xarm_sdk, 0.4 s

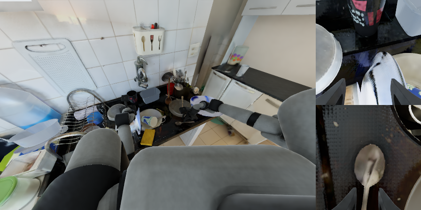R 447 -116 43, -11 52 -85, 97 23 1, 22. L 503 276 127, 81 12 -57, 15 -99 1, 45. Base. Camera 62 59 609, 70 2 -72, -1 -100 -4
right.set_servo_cartesian([446.8, -116.5, 43.5, 179.1, -32.2, 103.8])
right.set_gripper_position(206)
left.set_servo_cartesian([502.7, 275.9, 126.9, 178.9, -55.2, 9.8])
left.set_gripper_position(429)
base.move(0.0, 0.0, 0.0)

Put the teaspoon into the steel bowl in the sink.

right.set_servo_cartesian([446.4, -118.9, 37.1, 179.2, -32.7, 101.4])
right.set_gripper_position(202)
left.set_servo_cartesian([502.8, 275.8, 126.9, 178.9, -55.1, 9.8])
left.set_gripper_position(434)
